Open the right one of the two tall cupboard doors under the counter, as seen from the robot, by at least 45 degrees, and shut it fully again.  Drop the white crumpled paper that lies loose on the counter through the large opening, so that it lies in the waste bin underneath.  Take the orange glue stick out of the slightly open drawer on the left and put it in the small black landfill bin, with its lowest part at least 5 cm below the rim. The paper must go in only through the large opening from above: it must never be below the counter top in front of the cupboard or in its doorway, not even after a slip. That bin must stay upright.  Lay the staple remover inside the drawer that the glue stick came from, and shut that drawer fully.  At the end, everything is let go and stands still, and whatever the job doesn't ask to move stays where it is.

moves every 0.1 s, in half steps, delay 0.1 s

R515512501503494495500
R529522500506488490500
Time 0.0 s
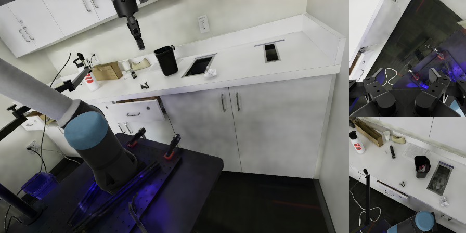C531 R463522425498600499522499403085

R555544500512478483500
R576562501517470478500
R597580501522462470500
R613594501525454466500
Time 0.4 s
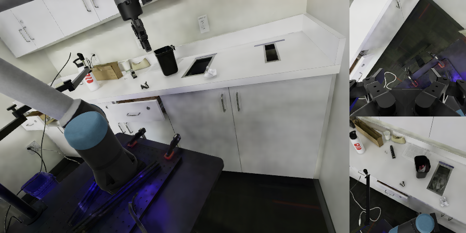C531 R470527425506600505531503405085

R621602501526450463500
R627606500528448461500
R629608499528448459500
R629608499530446458500
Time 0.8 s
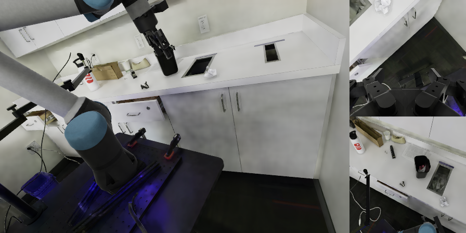C531 R485539426519596519551507414085

R630610501530448458500
R630612501530448460500
R628616504528448463500
R627618506528448463500
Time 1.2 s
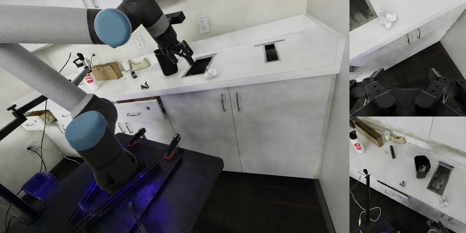C531 R501552426529589536569506428085

R627626510529450465500
R628630514531450466500
R625636517532452470500
R622640521531454473500
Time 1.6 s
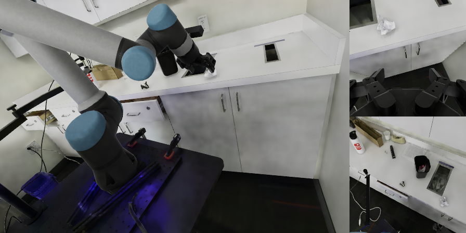C531 R517566428532579553584503445085

R614638523530458477500
R606632525527462482500
R589614523523470484500
R572598520520474489500
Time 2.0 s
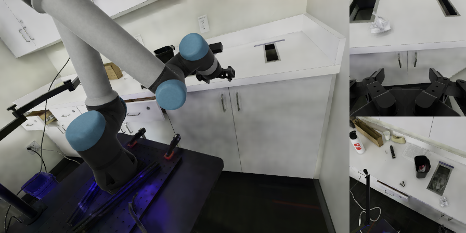C531 R531582431528569567592500461085

R548568514513484493500
R528544508509490496500
R515524505504494499500
R507514503
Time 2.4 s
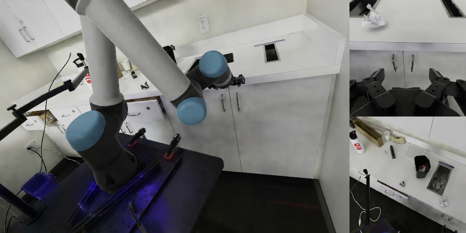C531 R537590432525565572594499467085

R502506502
R500504500
hold
hold
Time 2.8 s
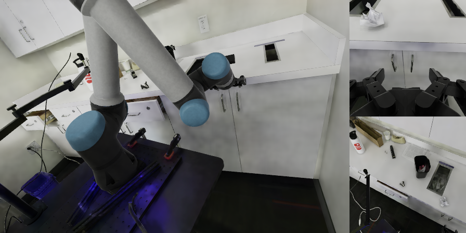C531 R537591433525565572595500468085

hold
hold
hold
R506518509500500500492
R512536518498500500492
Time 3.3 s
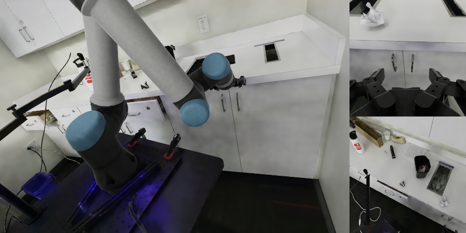C531 R537591433524565572595500468085

R524568533494502501478
R533596548492502502478
R542622560490502502464
R549642571488502503468
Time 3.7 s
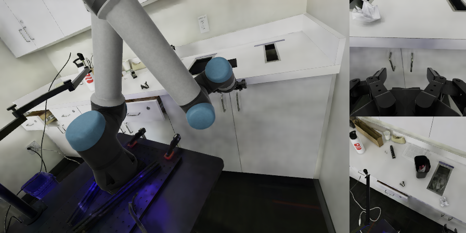C531 R540599437524566571595500468071

R548646575488500503462
R549644579488500503470
R540626577492500502470
R535608574494500501481
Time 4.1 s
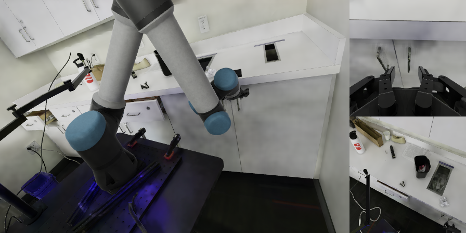C531 R546616445523570568595500467039

R526582562496500501484
R519560549498500500491
R511538532498500500484
R506522519500500500488
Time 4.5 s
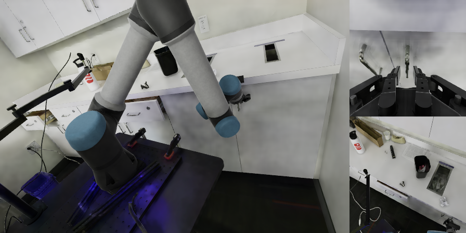C531 R549626452523571567595500468025

R502512510500500500483
R501506506500500500485
R500504502500500500481
R500502502500500498486
